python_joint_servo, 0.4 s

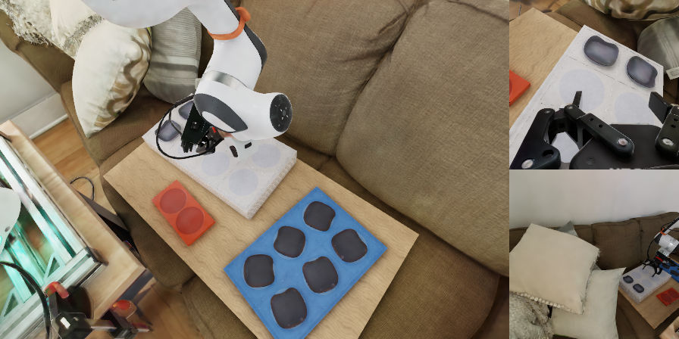R joints -24 60 2 -102 45 117 -5, 466 -29 312, -16 78 -60, 86 41 30, 87. Camera 278 -518 880, 30 42 -86, 70 -71 -11
arm.servo_j([-0.425, 1.040, 0.039, -1.781, 0.791, 2.044, -0.083])
arm.gripper.move(0.087)

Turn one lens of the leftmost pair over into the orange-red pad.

arm.servo_j([-0.384, 1.077, 0.097, -1.792, 0.952, 2.108, 0.140])
arm.gripper.move(0.088)
